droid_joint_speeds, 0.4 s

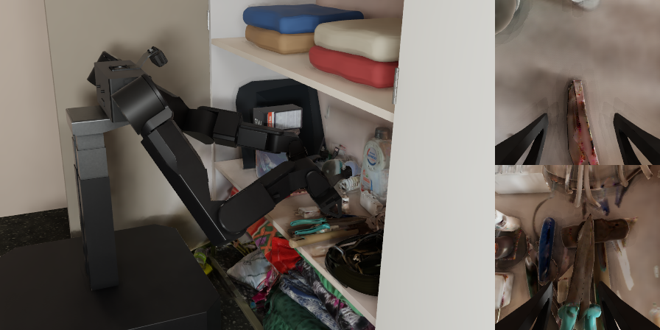R joints -29 28 27 -88 -38 -29 66, 543 -270 79, 58 5 -81, -9 -99 -12, 47. L joints 56 -4 -61 46 52 23 -63, 619 43 28, 33 -8 -94, -23 -97 0, 70. Camera -297 -1645 802, 36 87 -34, 93 -38 0

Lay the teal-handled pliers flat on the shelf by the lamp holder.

[-0.06, -0.15, 0.00, 0.22, 0.10, -0.21, -0.11, 0.52, -0.17, -0.13, -0.03, 0.79, -0.20, 0.45, -0.07, 0.30]
